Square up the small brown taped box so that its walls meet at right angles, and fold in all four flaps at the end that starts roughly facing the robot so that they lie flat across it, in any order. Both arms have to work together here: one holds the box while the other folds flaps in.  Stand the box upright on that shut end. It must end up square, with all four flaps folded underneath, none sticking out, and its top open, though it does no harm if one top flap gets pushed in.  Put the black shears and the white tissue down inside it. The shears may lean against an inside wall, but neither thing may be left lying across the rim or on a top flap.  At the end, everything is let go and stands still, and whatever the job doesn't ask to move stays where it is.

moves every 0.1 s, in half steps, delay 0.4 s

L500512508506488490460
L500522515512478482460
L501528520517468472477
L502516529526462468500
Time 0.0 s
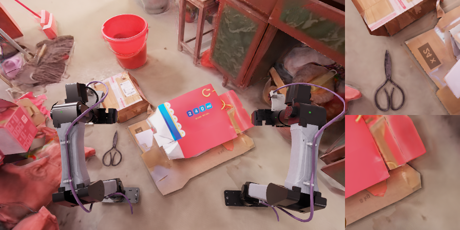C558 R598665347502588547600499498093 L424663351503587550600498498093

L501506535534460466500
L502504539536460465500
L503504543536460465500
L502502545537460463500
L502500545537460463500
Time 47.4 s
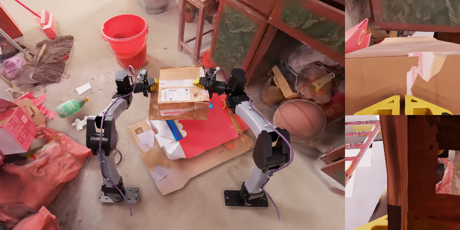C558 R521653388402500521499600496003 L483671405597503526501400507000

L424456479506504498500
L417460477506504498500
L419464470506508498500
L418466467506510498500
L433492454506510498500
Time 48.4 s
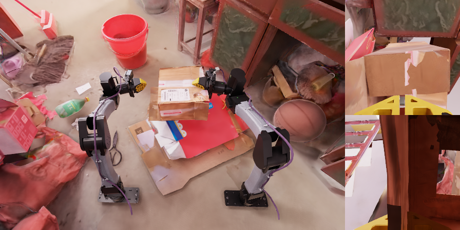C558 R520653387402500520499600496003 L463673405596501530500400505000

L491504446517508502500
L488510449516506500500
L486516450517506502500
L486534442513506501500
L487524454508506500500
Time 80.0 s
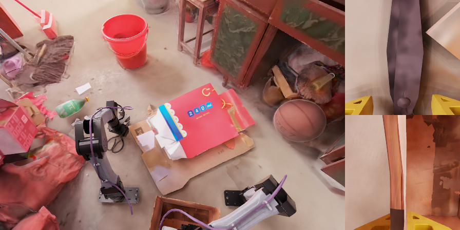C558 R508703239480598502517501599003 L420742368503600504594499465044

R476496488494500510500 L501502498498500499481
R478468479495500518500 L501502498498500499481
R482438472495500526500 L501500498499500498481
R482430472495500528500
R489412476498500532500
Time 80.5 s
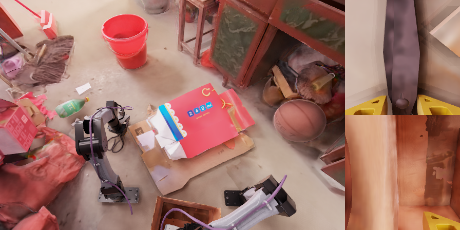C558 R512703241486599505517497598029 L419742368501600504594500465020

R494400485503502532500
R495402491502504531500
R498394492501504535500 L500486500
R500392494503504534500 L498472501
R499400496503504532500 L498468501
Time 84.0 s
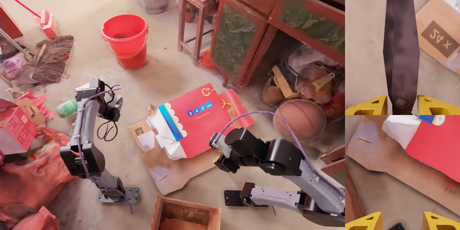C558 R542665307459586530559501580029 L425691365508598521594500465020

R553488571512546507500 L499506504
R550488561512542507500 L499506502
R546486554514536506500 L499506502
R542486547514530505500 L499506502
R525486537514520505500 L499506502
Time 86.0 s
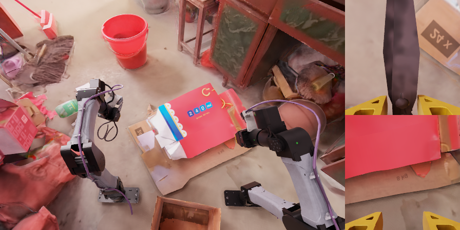C558 R569666328487587548597501525029 L424692366508598520594499465020

R500484523515502502500
R500488516513502501500
R500490508508502500500
R501494504
R500496500
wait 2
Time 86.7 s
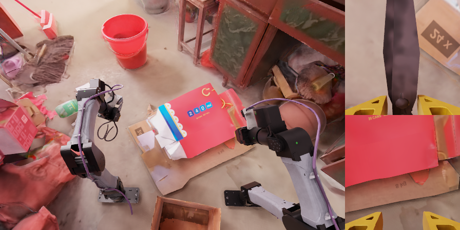C558 R569664332487584553597500524029 L424692366508598520594499465020

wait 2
L528490496502506499490
L556480491504512499490
L577470487506516498490
L560470485504510499490
L556462476506508498490
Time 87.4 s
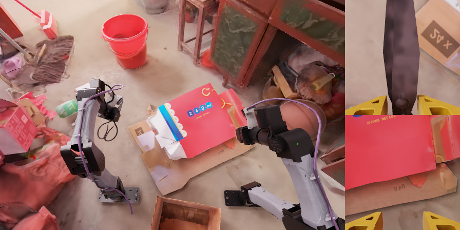C558 R569663332487583555597500523029 L425692366508598520594499465020

L560456469508508500490
L574452459508512500490
L556456462506508498490
L547454460506506498490
L548456458506506498490
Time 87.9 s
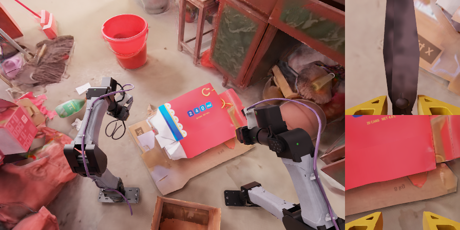C558 R569663332487583555597500523029 L439690366511597521589500454020

L561454450508510498490
L550458455508508498490
L543456453508506498490
L542456449508506498490
L552454442508510498490
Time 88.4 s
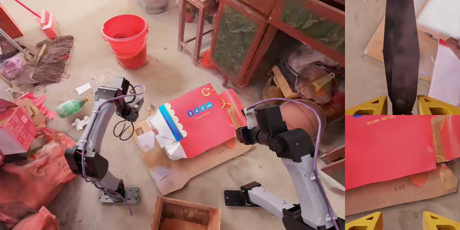C558 R569663332487583555597500523029 L451685362514597522584500446020

L542460449505508496490
L535458445507506496490
L533460439507506496490
L542456428507510496490
L530462442505508496490
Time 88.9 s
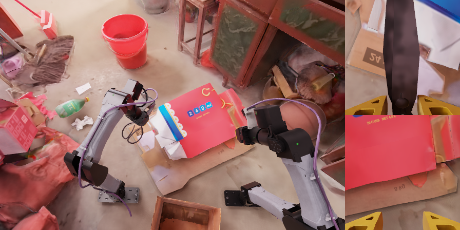C558 R569663332487583555597500523029 L465679355519595523577500436020

L521462442505506495490
L522462438505508495490
L533458424506512492490
L524460435506510492490
L521464440506508492490
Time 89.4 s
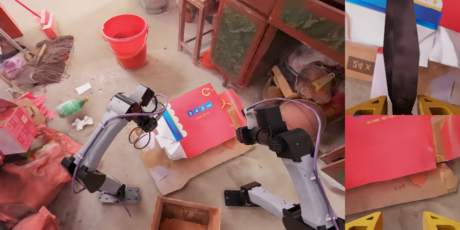C558 R569663332487583554597500523029 L475674345524594523570500429020

L525470439505510495490
L539472429505516495490
L526476445505510495490
L524478450505510495490
L530482450505512496490
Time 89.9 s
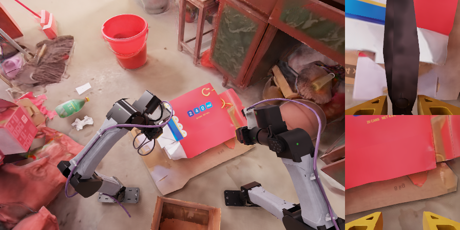C558 R569663332487583554597500523029 L483669334529593523563499422020

L544480440505518496490
L533484454503514497490
L530492457502512499490
L532500452502512501490
L545500436502518501490
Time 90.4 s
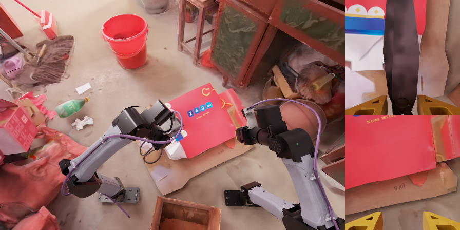C558 R569663332487583554597500523029 L493667323534592519551499414020

L532498452502512499490
L528496457502510499490
L528496451504512499490
L536496434503518497490
L527498449503512497490
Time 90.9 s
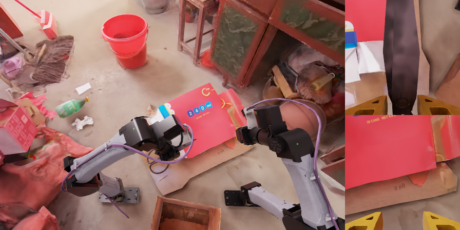C558 R569663332487583554597500523029 L502666310538592513536499407020

L524496452503510497490
L527494449503510495490
L535492430503516495490
L526494451503510495490
L522494450503510495490
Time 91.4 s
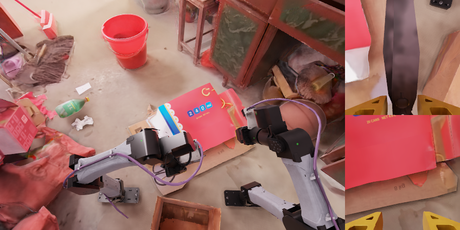C558 R569663332487583554597500523029 L508666298539592508523498403020

L518494445505512495490
L522492428504516493490
L520494445502512493490
L517496448502508493490
L516494444502510491490
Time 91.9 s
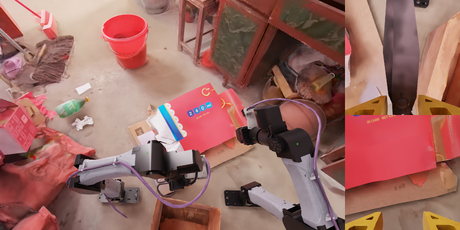C558 R569663332487583554597500523029 L512666285539592503511498401020

L516492429502514491490
L517490441502510491490
L516490454502506491490
L513492465502504491490
L511492466502504491490
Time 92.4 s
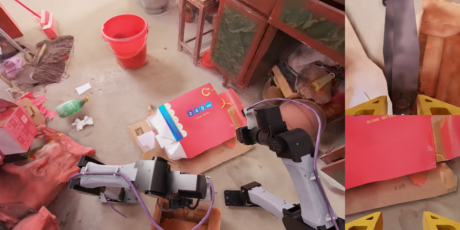C558 R569663332487583554597500523030 L513666268539592497495499400020

L512492470502504491490
L514492475501502489490
L514492482502500491490
L514492484502500491490
L514492484502500491490
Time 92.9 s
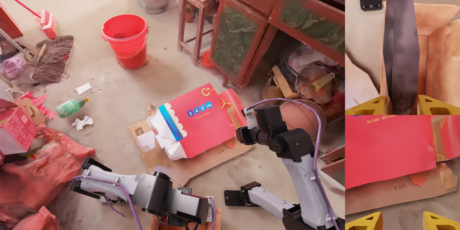C558 R569663332487583554597500523030 L513666259539592494488498401020

L512492484502500491490
L513492486500500492490
L514492490500498492490
L513492496500496492490
L514492498500496492490
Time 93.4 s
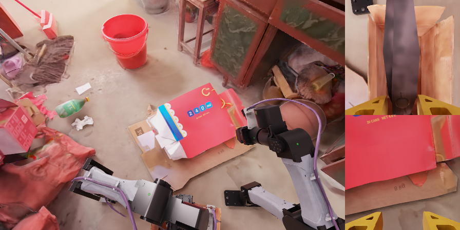C558 R569663332487583554597500523030 L514666255540592492484499401020

L515492500500496492490
L513492501502496491490
L515492500502496491490
L513492501500496492490
L509494502
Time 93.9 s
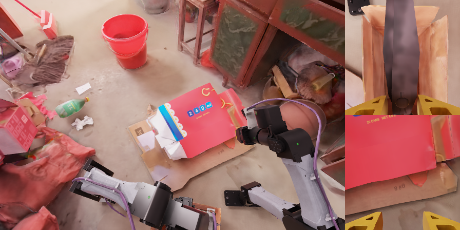C558 R569663332487583554597500523030 L513666253540591492483499402020

L504496501
hold
hold
hold
L496500501
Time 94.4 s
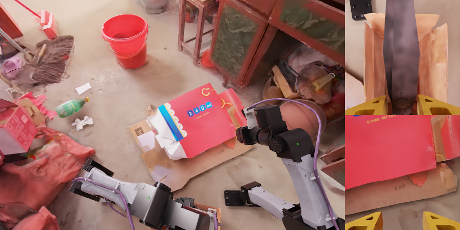C558 R569663332487583554597500523030 L515665253543590493484499401020

L496500501
L496502501
L496500501
hold
L496500501
L496528501
L498556499501502502490
L499576498
L507570494499504496490
L514564492497506490490
L516560489494506487490
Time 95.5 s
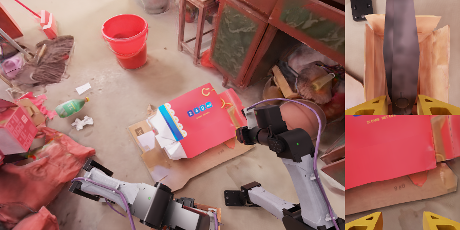C558 R569663332487583554597500523030 L515670253541591494485500401020

L514560490494506487490
L516560489495506489490
L516560491495506489490
L516562491495506489490
L514562492495506489490
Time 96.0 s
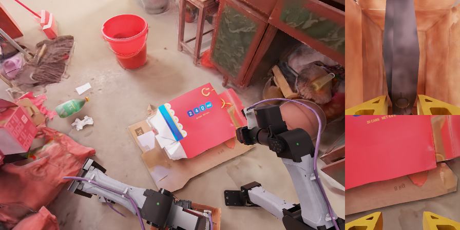C558 R569663332487583554597500523030 L513687254538592495485501401020

L514560492495506491490
L514558492495506491490
L515556494495506491490
L515558494496504493490
L515560496496504495490
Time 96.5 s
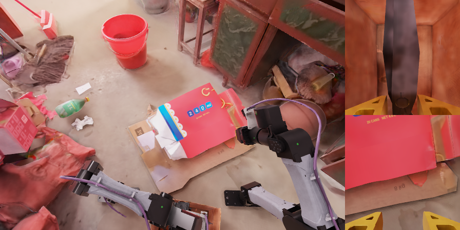C558 R569663332487583554597500523030 L513703254539592495485501401020

L515560494497504497490
L512562497498504501490
L509550495499506504490
L507544496500506506490
L505538495500506506490
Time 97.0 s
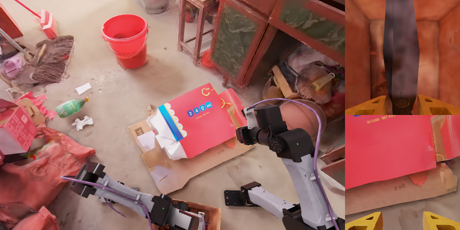C558 R569663332487583554597500523030 L514715254541591494484500401020

L501540498500506508490
L496538499500504508490
L496536499500504508490
L496534499500504508490
L496536499501504510490
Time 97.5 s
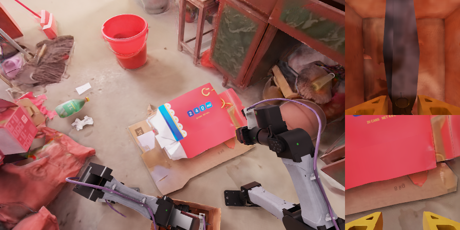C558 R569663332487583554597500523030 L515723253541591494484500401020

L494538500501504512490
L492538500501504512490
L492532500499504511490
L492526500498504509490
L492522500500504506490
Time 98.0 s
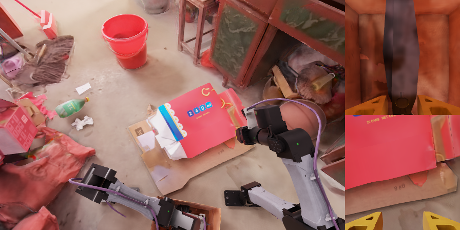C558 R569663332487583554597500523030 L515726253539592494484501401020

L492522500500504506490
L492520500500504508490
L494518500498504509490
L494516500500504506490
L496510501499504504490
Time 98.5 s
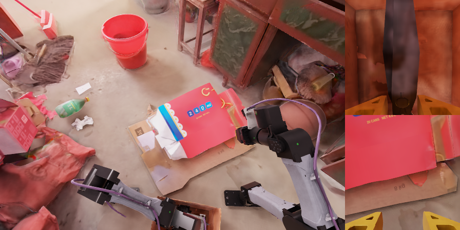C558 R569663332487583554597500523030 L515728253538592495484501401020

L496504501
L499504502
L498504501
L498504501
hold
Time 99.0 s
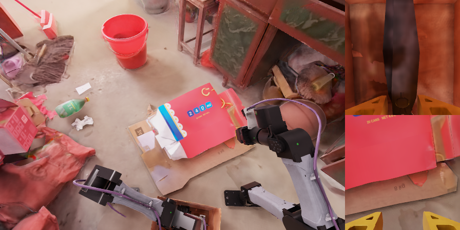C558 R569663332487583554597500523030 L514729253536593494482501402020

hold
hold
hold
L500498500500500500515
L500498500500500500515
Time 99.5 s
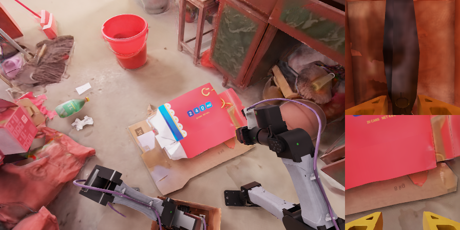C558 R569663332487583554597500523030 L514730253535593494482500402020

L500498500500500500513
hold
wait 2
L501460502
L499420502
L499382502
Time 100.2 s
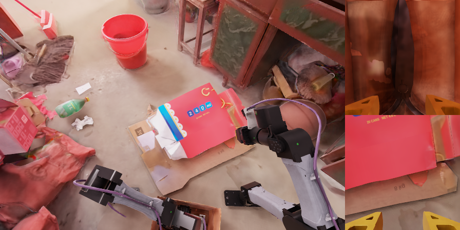C558 R569663332487583554597500523030 L514730253535593494482500402034

L497354503
L487344506
L474348509501500502500
L464352512
L458352514502500508500
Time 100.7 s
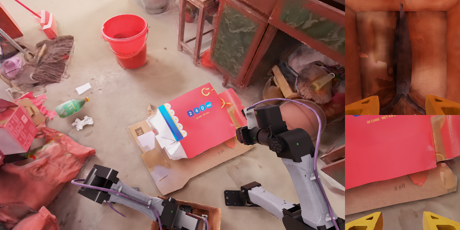C558 R569663332487583554597500523030 L516721253536593494482500402034

L459352517502500506500
L458358520502500506500
L459404549507496511500
L466448574510494514500
L471490574513494517500
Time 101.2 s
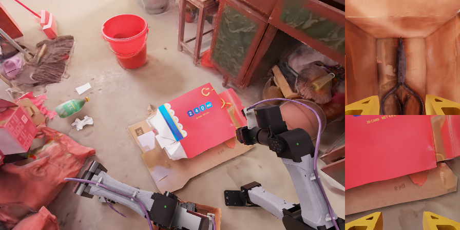C558 R569663332487583554597500523030 L518690252541591492482499402034

L478504577512496515500
L486500577511498509500
L493496587510498506500
L492494562507500504500
L485492558507502502500
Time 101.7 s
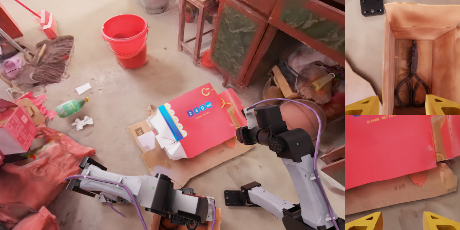C558 R569663332487583554597500523030 L516673262542591496487501401034

L480492562507502502500
L474492580507498502500
L473492561507498502500
L467494555507500502500
L464492558507502502500
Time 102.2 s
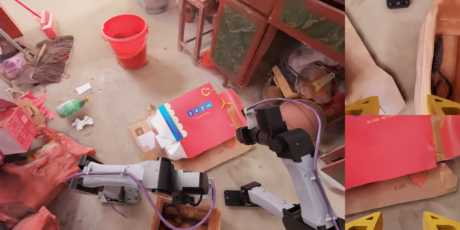C558 R569663332487583554597500523030 L517674277540592502491506401034

L461490575507500502500
L465488560506500500500
L460490550506502500500
L454492550506502500500
L447490564506498500500
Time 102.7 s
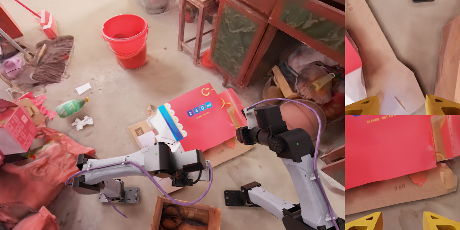C558 R569663332487583554597500523030 L515674295539592509497511401034

L458488551506498500500
L458490545506500500500
L455492546506502500500
L444492561509498502500
L455488546508500500500
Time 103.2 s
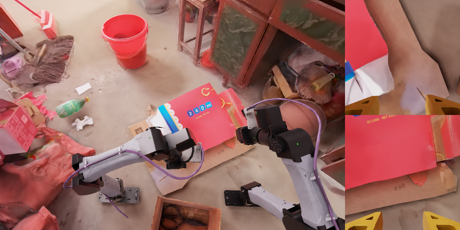C558 R569663332487583554597500523030 L509674308537592514501514401034

L454488537508502500500
L449490541508502500500
L438490554508498500500
L452488538508500498500
L453488532508502500500
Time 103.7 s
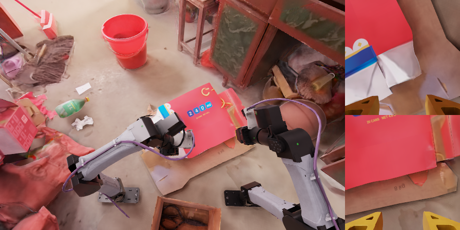C558 R569663332487583554597500523030 L502675320534592519505519402034

L447490533508502500500
L434490545510498499500
L450488530508500500500
L454488527508502500500
L451488532508500500500
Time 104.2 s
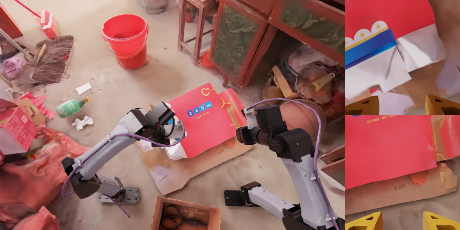C558 R569663332487583554597500523030 L492675331531592524508522403034

L436490547511496501500
L453490532508498500500
L461492533506500500500
L464492543503500503500
L455494562502494506500
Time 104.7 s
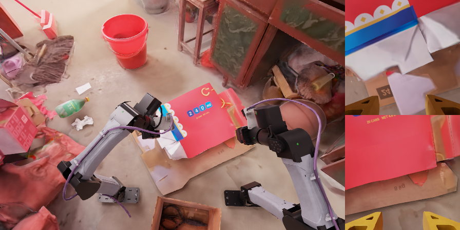C558 R569663332487583554597500523030 L480675341527592529513526404034

L472492549
L473496547499498504500
L468494550499496504500
L458492566500492506500
L467496546497494505500
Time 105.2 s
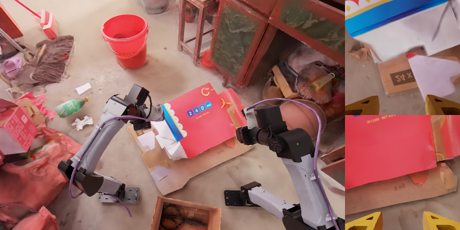C558 R569663332487583554597500523030 L469676354521592532519529406034

L462502535495496505500
L451504532496496507500
L437506542494492508500
L452506530493494506500
L454510529493496506500
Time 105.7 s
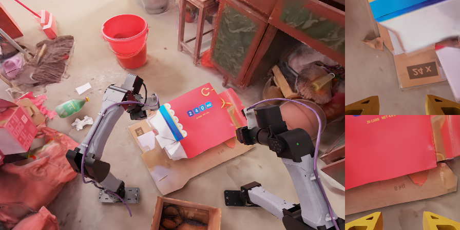C558 R569663332487583554597500523030 L463677365517593534523530407034

L450508530491496507500
L439508542494492508500
L452506530493494506500
L450514520491496507500
L441514518491496507500
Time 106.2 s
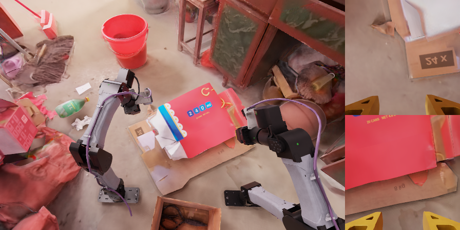C558 R569663332487583554597500523030 L453679374512594533527529408034

L426516525489492507500
L442514514491494507500
L445518513489496507500
L443516512489496507500
L427520520489494507500
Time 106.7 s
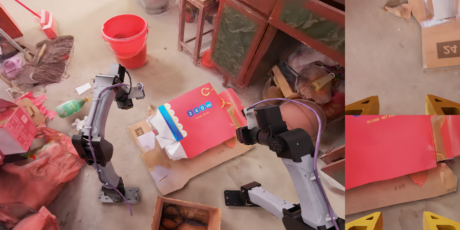C558 R569663332487583554597500523030 L441681383507594532532529410034

L439518511489494505500
L439522504487494506500
L437520505489494505500
L425524508489494507500
L438520501489494505500
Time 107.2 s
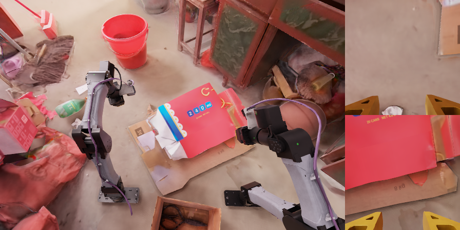C558 R569663332487583554597500523030 L426686390503595530538527411034

L439524496487494506500
L436524495489496505500
L423528492487494506500
L437524488487494506500
L436524493487494506500
